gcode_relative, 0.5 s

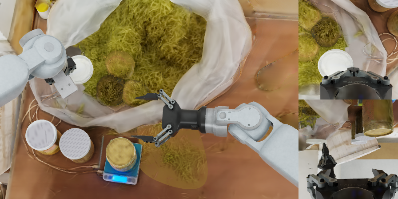R 391 40 233, 0 98 -21, -100 0 -1, 101. L 522 260 130, 20 7 -98, -64 77 -8, 1. Camera 133 -27 1250, 29 3 -96, 10 -100 0

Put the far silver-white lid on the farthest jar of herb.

T1 G91 G1 X0.3 Y-0.4 Z-0.6 A0.0 B0.0 C0.0 S100.6
T2 G91 G1 X-41.0 Y-30.6 Z42.2 A-6.2 B-0.1 C-0.8 S0.0
